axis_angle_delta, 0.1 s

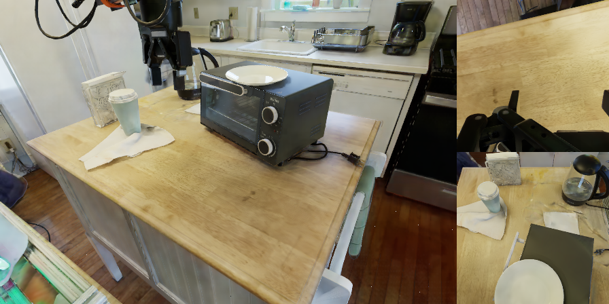R 374 -181 254, -20 -6 -98, 24 97 -11, 88. Camera 24 -564 413, 70 47 -54, 54 -84 -4

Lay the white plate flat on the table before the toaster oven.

position: 0.8 -1.0 0.1; rotation: 0.85 -0.47 -0.22 2.3; gripper: 4.9
